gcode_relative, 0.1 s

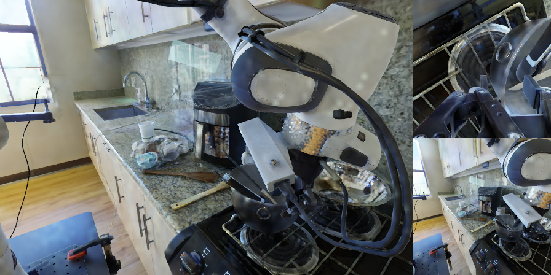R 508 -236 165, 13 28 -95, 44 84 31, 46. Camera 169 -435 443, 56 75 -34, 80 -60 -1

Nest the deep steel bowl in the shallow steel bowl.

G91 G1 X0.3 Y0.6 Z-3.0 A0.0 B0.0 C0.0 S45.8
